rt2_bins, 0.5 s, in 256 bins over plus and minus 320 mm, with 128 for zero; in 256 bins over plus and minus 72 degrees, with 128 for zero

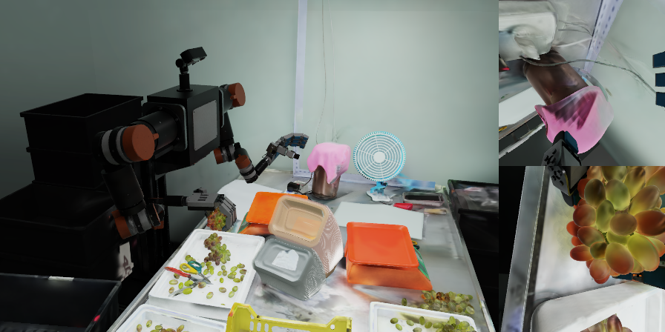R 177 -74 37, 13 10 -99, -92 39 -8, 58, tips -99 -51 144, -114 -132 143, -84 -144 139, -53 -154 134. L 388 476 200, 92 -2 -39, 1 100 -2, 144, tips -105 36 147, -157 205 127, -127 221 126, -94 234 127. Camera 900 -1678 935, -32 88 -34, 94 34 0

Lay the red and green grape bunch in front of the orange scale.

0 128 128 126 128 128 128 153 128 128 128 128 128 128 128 128 128 128 128 128 128 128 128 128 128 128 1 128 128 128 128 128 128 128 128 128 128 128 128
